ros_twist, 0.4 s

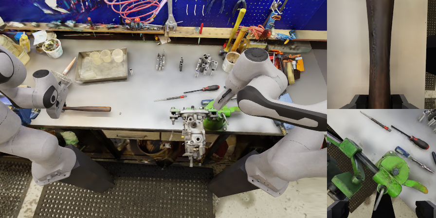R 226 -285 320, 0 3 -100, 71 -70 -2, 78. L 290 570 51, -12 4 -99, -99 -1 12, 24. Camera -218 -17 1077, 45 1 -89, 3 -100 1

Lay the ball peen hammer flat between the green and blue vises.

right_twist: {linear: {x: 0.000, y: 0.000, z: 0.000}, angular: {x: 0.00, y: 0.00, z: 0.00}}
right_gripper: {position: 0.078}
left_twist: {linear: {x: 0.001, y: 0.001, z: -0.024}, angular: {x: 0.01, y: -0.05, z: 0.00}}
left_gripper: {position: 0.000}
